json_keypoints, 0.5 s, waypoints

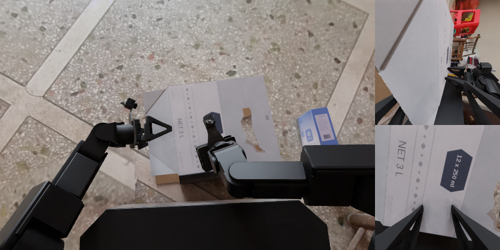R 338 -43 170, 28 8 -96, 28 -96 1, 56. L 395 100 168, 7 -94 -33, 2 -33 94, 100. Camera 226 64 950, 23 -5 -97, -5 -100 4
{"right": {"points": [303.9, -51.7, 285.1, 327.3, -6.5, 170.0, 348.5, -79.0, 170.6]}, "left": {"points": [386.5, 213.2, 207.0, 395.7, 80.5, 224.4, 393.7, 119.8, 111.0]}}

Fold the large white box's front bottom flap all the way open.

{"right": {"points": [296.7, -49.5, 282.8, 316.8, -2.5, 167.7, 338.9, -75.7, 167.1]}, "left": {"points": [385.6, 217.4, 208.6, 394.8, 84.5, 224.8, 393.3, 124.8, 111.8]}}
